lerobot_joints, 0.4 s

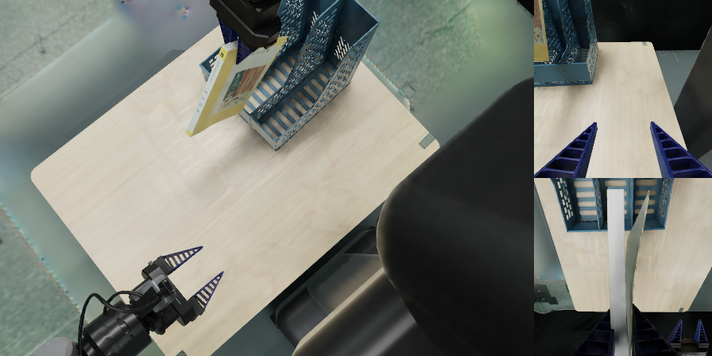R joints -92 -51 75 -76 -107 74 41, 446 -82 333, -1 23 -97, -100 -5 0, 18. L joints -20 73 -59 -86 -20 -56 44, 223 181 192, 0 -93 -37, -100 0 1, 59. Camera 170 86 978, 13 -11 -99, -65 -76 0
{"right_j1.pos": -92.3, "right_j2.pos": -51.0, "right_j3.pos": 74.6, "right_j4.pos": -75.7, "right_j5.pos": -107.2, "right_j6.pos": 73.5, "right_j7.pos": 40.9, "right_grip.pos": 17, "left_j1.pos": -19.7, "left_j2.pos": 73.5, "left_j3.pos": -58.9, "left_j4.pos": -86.4, "left_j5.pos": -20.3, "left_j6.pos": -56.4, "left_j7.pos": 43.7, "left_grip.pos": 57}

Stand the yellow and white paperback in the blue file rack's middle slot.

{"right_j1.pos": -94.1, "right_j2.pos": -48.4, "right_j3.pos": 74.9, "right_j4.pos": -70.0, "right_j5.pos": -107.0, "right_j6.pos": 75.8, "right_j7.pos": 38.8, "right_grip.pos": 0, "left_j1.pos": -19.7, "left_j2.pos": 73.5, "left_j3.pos": -58.9, "left_j4.pos": -86.3, "left_j5.pos": -20.3, "left_j6.pos": -56.4, "left_j7.pos": 43.7, "left_grip.pos": 58}
